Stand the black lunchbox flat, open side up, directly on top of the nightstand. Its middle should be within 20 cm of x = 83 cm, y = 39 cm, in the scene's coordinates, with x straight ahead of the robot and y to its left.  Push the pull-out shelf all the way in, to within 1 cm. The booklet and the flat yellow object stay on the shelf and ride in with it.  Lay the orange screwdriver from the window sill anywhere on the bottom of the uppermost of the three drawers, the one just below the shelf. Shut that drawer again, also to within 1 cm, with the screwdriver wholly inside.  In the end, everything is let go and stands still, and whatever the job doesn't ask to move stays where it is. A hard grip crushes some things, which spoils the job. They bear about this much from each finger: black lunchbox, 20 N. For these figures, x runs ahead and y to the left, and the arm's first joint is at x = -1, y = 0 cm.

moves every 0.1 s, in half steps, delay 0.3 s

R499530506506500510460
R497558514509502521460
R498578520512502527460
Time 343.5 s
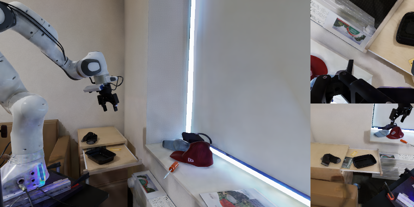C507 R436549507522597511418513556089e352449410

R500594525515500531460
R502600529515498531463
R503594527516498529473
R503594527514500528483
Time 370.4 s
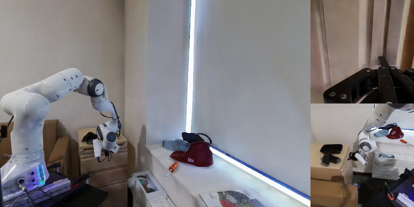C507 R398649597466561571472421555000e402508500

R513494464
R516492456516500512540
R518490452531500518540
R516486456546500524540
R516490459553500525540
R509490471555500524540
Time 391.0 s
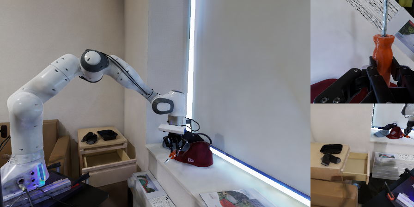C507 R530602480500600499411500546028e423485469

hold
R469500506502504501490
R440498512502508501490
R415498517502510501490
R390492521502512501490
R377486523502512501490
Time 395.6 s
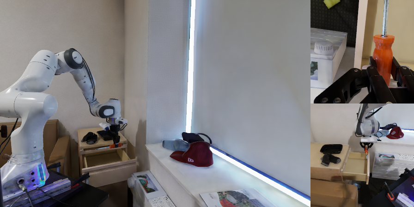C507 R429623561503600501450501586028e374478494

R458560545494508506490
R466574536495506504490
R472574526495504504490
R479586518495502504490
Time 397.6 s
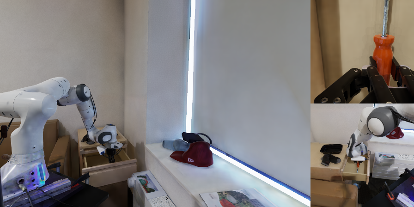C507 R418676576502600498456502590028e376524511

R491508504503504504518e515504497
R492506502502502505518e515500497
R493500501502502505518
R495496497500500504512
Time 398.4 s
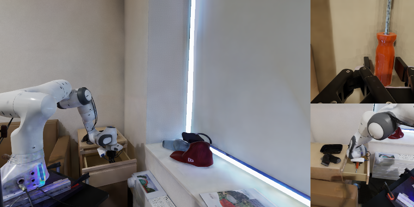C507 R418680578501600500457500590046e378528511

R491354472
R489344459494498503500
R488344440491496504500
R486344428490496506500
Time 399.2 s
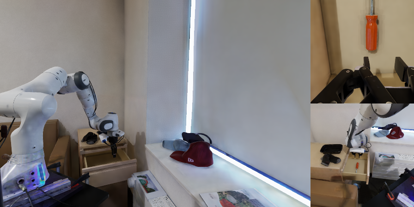C507 R422650581502600504459497591046e376505508

R480494459491492504500
R481492464492492502500
R485488473494494503500
R491486483
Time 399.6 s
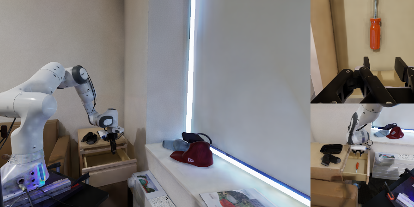C507 R421644577501600502459498591046e375497505

R495488493
R501492498
hold
R503504502
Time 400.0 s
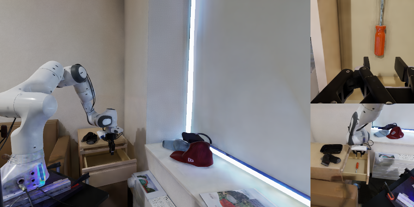C507 R419643574500600500457500590046e374495505

R501506503
R501506503
R503506504
R503506504
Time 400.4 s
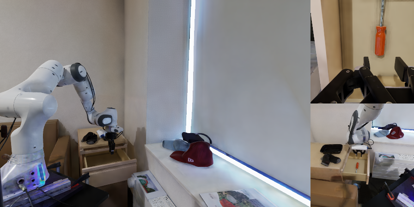C507 R419642573500600499457501590046e374494504

R503506504
R503506504
R503506504
R502506505
R502504505
R502504505
R502502508
R502502505
R502502505
hold
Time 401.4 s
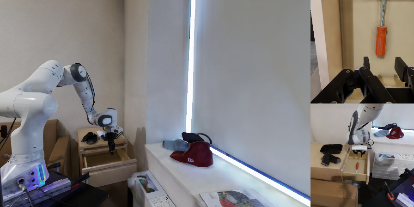C507 R419643573500600499456501590046e374495504

hold
R507496472507502508460
R512494442513504519460
R515490421518506526460
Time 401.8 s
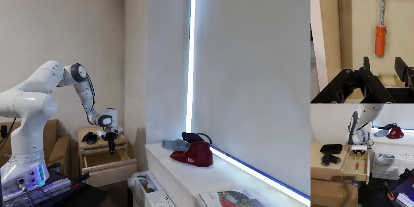C507 R419643574500600499456501590046e375495504

R516478401522506531467
R511466394524506532477
R505460397522506531487
R501460395522504531500
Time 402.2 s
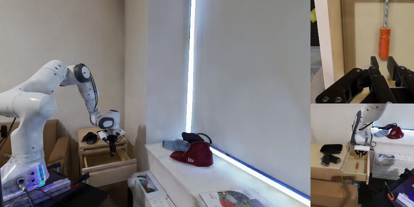C507 R421646568492600503458494591018e382493502

R499464396523504529500
R495468399521504528500
R499478396519504527500
R500484397518504529500
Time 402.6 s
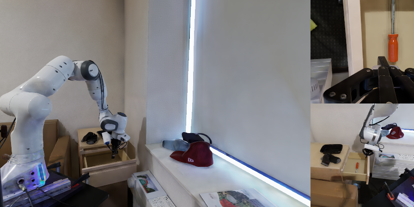C507 R426644555477596514464478591000e398487493

R500488406518504526500
R504502411519506524500
R508516417518506521500
R504522431514506519500
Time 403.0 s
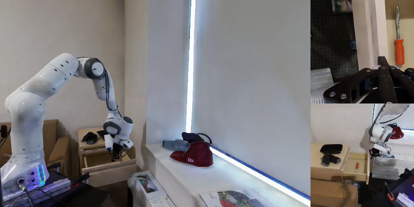C507 R429643540465591524470465589000e410485483

R501546450516506520500
R495568468520508522500e572574465
R491558488515506518500e558566475
R490572501517506519500
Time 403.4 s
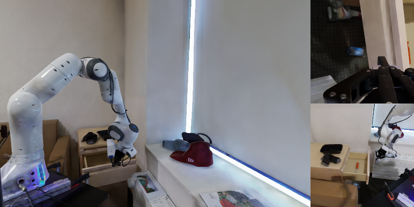C507 R433645528457585532477456587000e420487475

R489582512517508519500
R491572516515506518500
R489582519517508519500
R490588522519508520500
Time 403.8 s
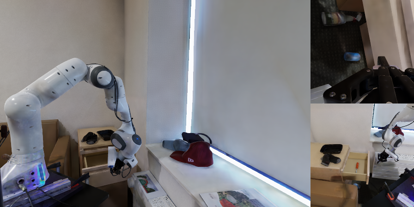C507 R433654524451578538483448584000e428496470

R492568518515508515500
R490562526513508514500
R485552535511506513500
R478534552510504510500
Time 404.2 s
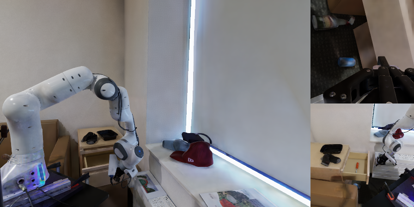C507 R431665526445571544489442581000e434508469

R470524561508504507500
R465514567504504505500
R462508568
R460508571
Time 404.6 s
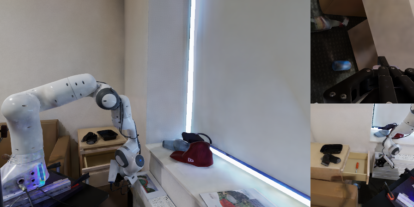C507 R430672530443566549494437578000e436519468

R456508574
R454512577494504499500
R451514583491504500500
R454514573493504501500
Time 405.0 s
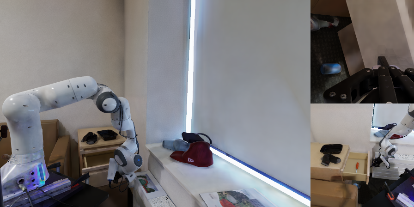C507 R425671542441562552495434575000e435522472

R453514579493504501500
R451514583495504502500
R451514578495506502500
R449514586495506502500
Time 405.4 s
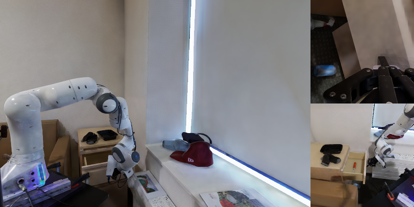C507 R421672551442563551494434575000e432523476

R446514591495506502500
R445514593495506502500
R443514597495506502500
R442514598495506502500
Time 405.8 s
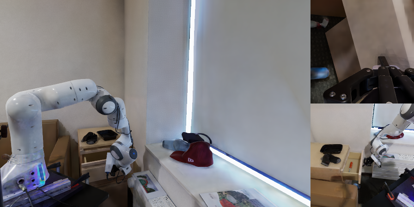C507 R416672562441563551494434575000e428526481

R442514596495506502500
R442514596495504502500
R441514597496504500500
R452514577496504500500
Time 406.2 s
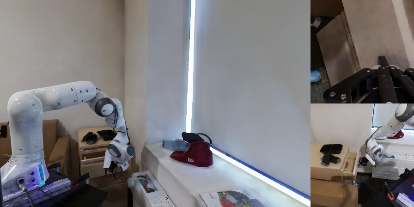C507 R410672574441563551495434575000e423529487

R456514567496504500500
R460514560495504502500
R464514548495504502500
R467514543495504502500
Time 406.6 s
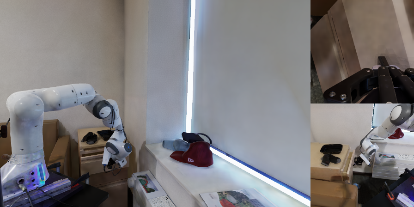C507 R404672586442563551494434575000e417533492

R471514534495504502500
R474514529495504502500
R476514523496502500500
R478512520
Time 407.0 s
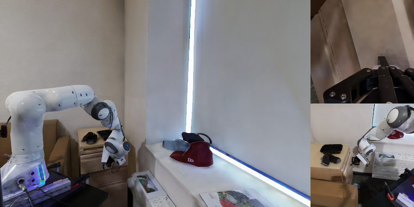C507 R401672593442563551495435575000e414536495

R476512519
R476510519493502501500
R476510519493502501500
R476510519493502501500
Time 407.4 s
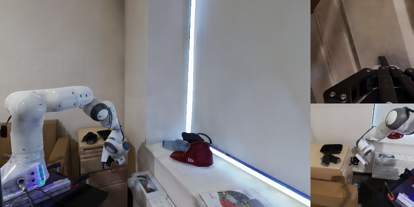C507 R400672596442563552495434575000e412538496

R477510517
R477510517
R475510516
R475510516e471508518
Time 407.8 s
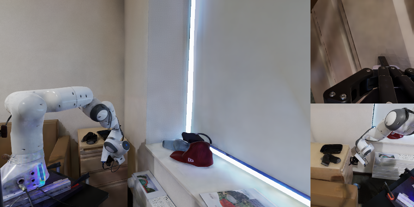C507 R399672597442563551496435576000e411538496

R485500494e487486511
R496492470
R508472445497502501540
R517456420497500501540
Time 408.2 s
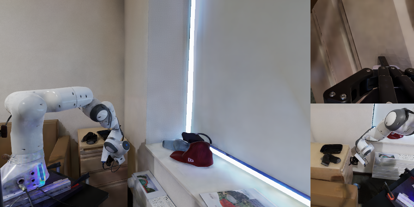C507 R399672597442564551496435576000e411538496

R526432400496498500540
R527412391496498500540
R517390397496498500540
R504374408495496502540
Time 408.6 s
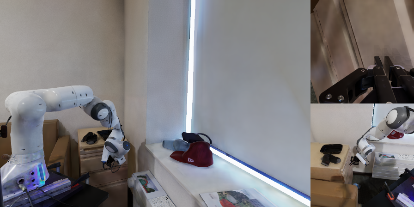C507 R402671594443563552497435576017e414535495

R490362419495496502540
R480356429495496502539
R478352433495496502530
R478354433495498502520
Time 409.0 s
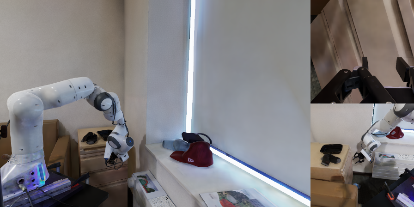C507 R410658585444564553497435576055e420520490

R478392442494498503511
R477430448493500505500
R473466458493502505500
R472488464493502505500
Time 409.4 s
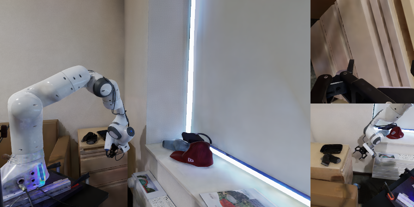C507 R411639581444564552495434575089e420503485

R474494469494502506500
R480494475494502506500
R486490481495502504500
R492488489
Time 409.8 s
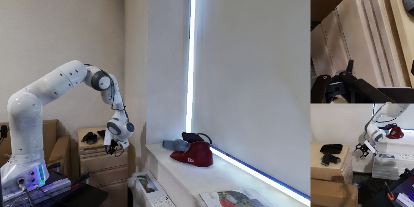C507 R410634578443564551494435575089e419496483

R498490495
R501494498
hold
R502504501
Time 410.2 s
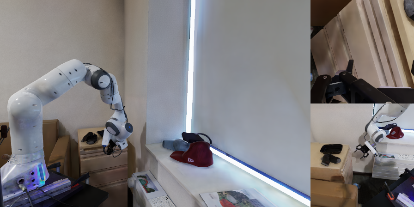C507 R408633575442564551496436577089e418494482

R501506503
R499506502
R498506503
R498506503
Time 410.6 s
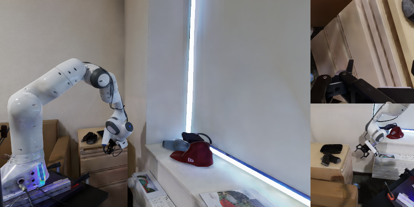C507 R408632574442564550496436577089e418493482

R498506503
R500506504
R501506503
R503504504
R503504504
R503504504
R503504504
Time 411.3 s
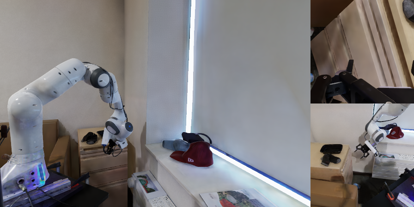C507 R408632574442564550496436577089e417493482

R503504504
R503502504
R503502504
hold
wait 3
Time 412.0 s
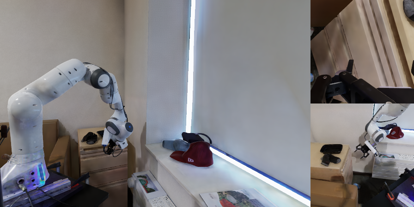C507 R408633575442564550496436577089e418494482

hold
hold
hold
hold
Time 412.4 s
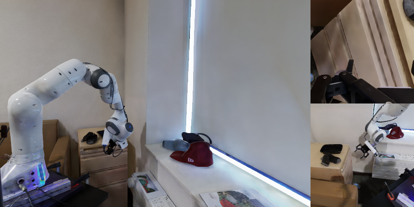C507 R408633575442564550496436577089e418494482

hold
hold
hold
hold
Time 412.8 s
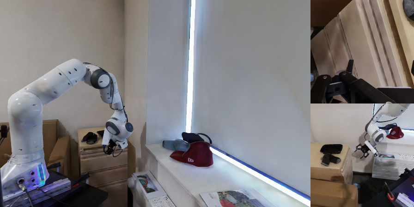C507 R408633575442564550496436577089e418494482

hold
hold
hold
hold
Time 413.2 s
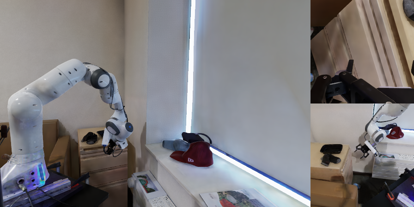C507 R408633575442564550496436577089e418494482

done
